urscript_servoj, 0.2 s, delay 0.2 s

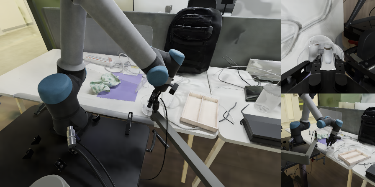R joints -254 -71 122 -119 -94 30, 221 -340 69, -17 33 -93, -95 19 24, 29. Camera -342 -419 596, 76 19 -63, 24 -97 0
servoj([-4.4264, -1.2455, 2.1296, -2.0848, -1.6431, 0.5271])
rq_move(167)

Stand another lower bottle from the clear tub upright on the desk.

servoj([-4.4233, -1.2244, 2.1589, -2.1281, -1.6450, 0.5246])
